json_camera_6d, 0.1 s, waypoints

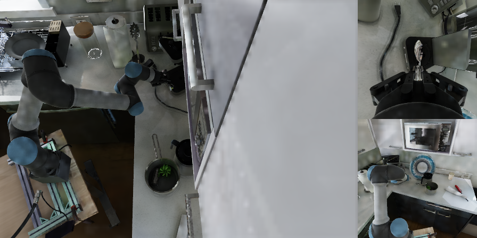R -71 -226 1374, 54 5 84, 72 -55 -43, 13. Camera 1238, 0 -46 -89
{"arm": {"position": [-0.071, -0.226, 1.374], "rotation": [-0.439, -0.836, 0.330, 0.717, -0.547, -0.433], "gripper": 0.013}}

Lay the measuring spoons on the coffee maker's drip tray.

{"arm": {"position": [-0.041, -0.238, 1.405], "rotation": [-0.433, -0.839, 0.329, 0.719, -0.542, -0.436], "gripper": 0.000}}
